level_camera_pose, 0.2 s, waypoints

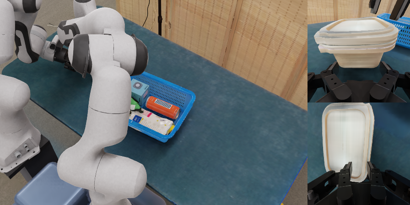R -290 1060 1114, -8 99 13, -6 13 -99, 32. L -329 1167 1150, 93 33 -14, -9 -15 -98, 81. Camera 1204, 0 79 61, 100 0 0
R427765529492599513494513401032 L418792537593533486491485402081

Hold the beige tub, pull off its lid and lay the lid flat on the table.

R427767524491598515490514401030 L418797539593536492491500400041
